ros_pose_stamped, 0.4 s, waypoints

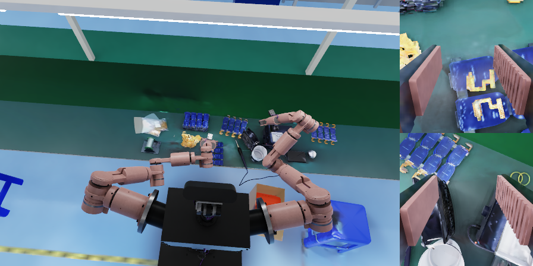R 551 -313 237, 46 20 -87, 41 -91 1, 48. L 493 -5 55, 57 -6 -82, -14 -99 -3, 43. Camera -184 21 1362, 49 3 -87, 7 -100 1
right_pose: {position: {x: 0.5508, y: -0.3129, z: 0.2373}, orientation: {x: -0.945, y: -0.202, z: -0.252, w: 0.051}}
right_gripper: {position: 0.0479}
left_pose: {position: {x: 0.4926, y: -0.0053, z: 0.0548}, orientation: {x: 0.951, y: -0.073, z: 0.302, w: 0.007}}
left_gripper: {position: 0.0435}

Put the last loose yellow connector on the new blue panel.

right_pose: {position: {x: 0.5508, y: -0.3129, z: 0.2372}, orientation: {x: -0.945, y: -0.202, z: -0.252, w: 0.051}}
right_gripper: {position: 0.0486}
left_pose: {position: {x: 0.5357, y: 0.1385, z: 0.0725}, orientation: {x: 0.953, y: 0.029, z: 0.301, w: -0.010}}
left_gripper: {position: 0.0620}
